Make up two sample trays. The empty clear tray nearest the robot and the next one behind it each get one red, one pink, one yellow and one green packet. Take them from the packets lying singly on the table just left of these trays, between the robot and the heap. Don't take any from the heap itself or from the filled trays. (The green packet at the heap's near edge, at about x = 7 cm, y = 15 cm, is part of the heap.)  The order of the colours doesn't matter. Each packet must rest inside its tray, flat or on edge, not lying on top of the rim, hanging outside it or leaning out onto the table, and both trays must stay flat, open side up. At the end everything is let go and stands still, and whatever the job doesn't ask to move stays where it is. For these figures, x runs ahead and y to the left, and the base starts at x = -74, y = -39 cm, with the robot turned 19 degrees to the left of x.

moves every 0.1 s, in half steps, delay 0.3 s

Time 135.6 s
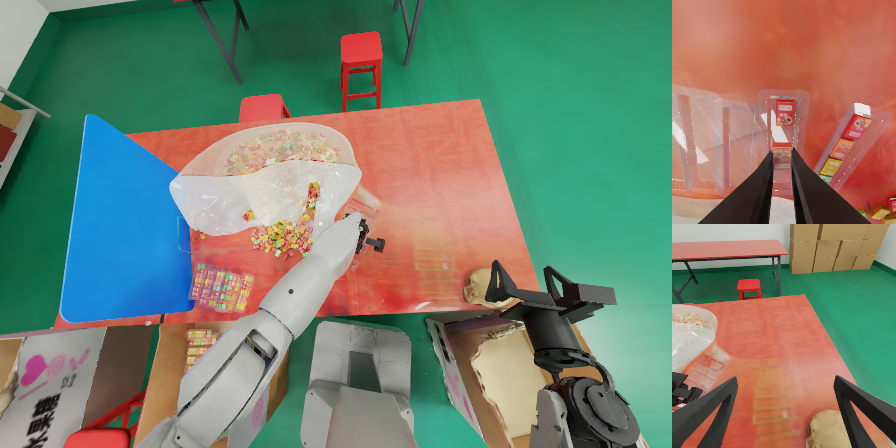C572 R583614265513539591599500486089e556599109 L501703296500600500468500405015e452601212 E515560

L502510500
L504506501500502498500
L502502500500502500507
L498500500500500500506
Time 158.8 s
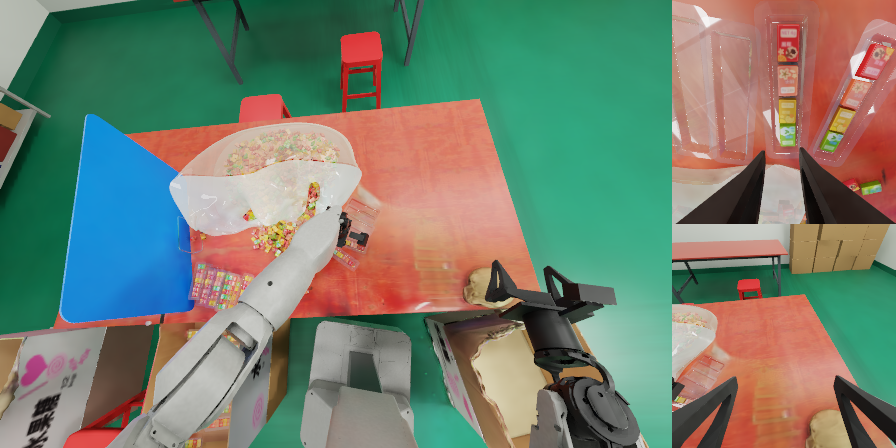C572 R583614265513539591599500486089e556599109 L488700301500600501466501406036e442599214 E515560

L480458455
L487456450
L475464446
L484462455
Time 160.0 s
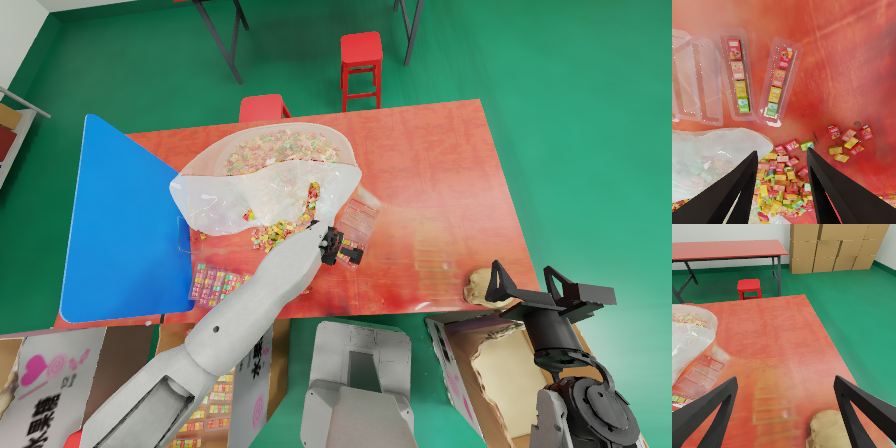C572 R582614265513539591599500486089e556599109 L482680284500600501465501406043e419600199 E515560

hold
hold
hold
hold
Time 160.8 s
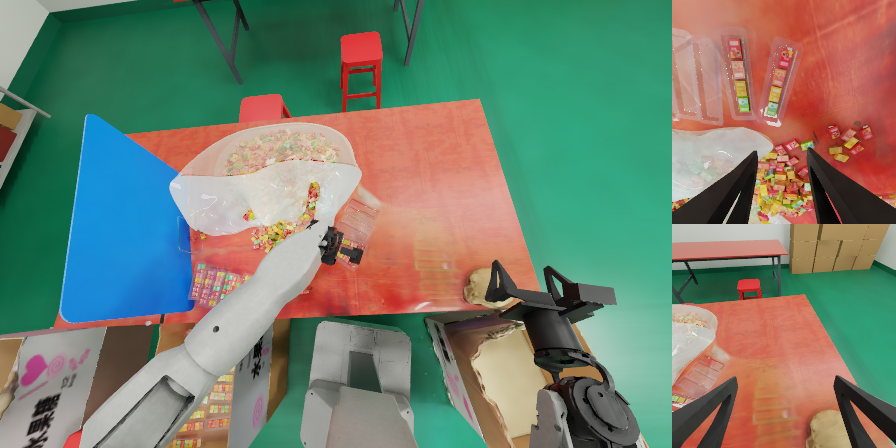C572 R582614265513539591599500486089e556599109 L482680284500600501466501406043e419600199 E515560

hold
hold
hold
hold
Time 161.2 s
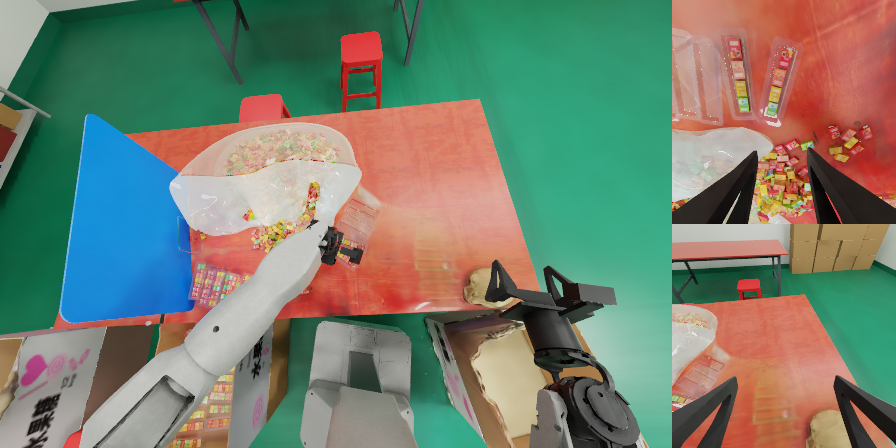C572 R582614265513539591599500486089e556599109 L482680284500600501466501406043e419600199 E515560

done
